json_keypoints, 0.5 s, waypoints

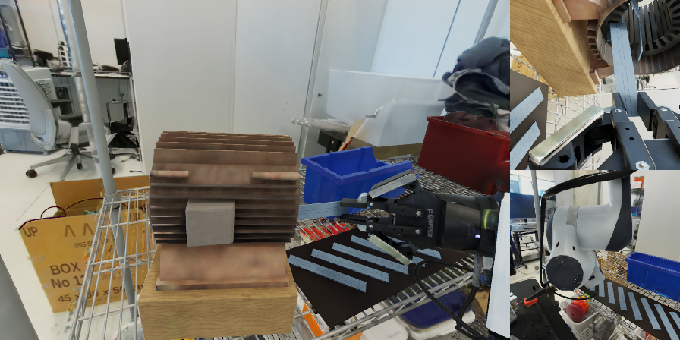R 539 182 157, 67 70 -24, 28 6 96, 21. Camera 267 423 365, 87 -27 -42, -26 -96 7
{"arm": {"points": [459.0, 97.4, 185.4, 533.7, 180.4, 136.9, 545.1, 183.0, 176.6]}}

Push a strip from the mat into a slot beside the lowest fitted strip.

{"arm": {"points": [460.5, 102.9, 184.6, 538.1, 186.5, 146.2, 543.6, 187.9, 165.4]}}
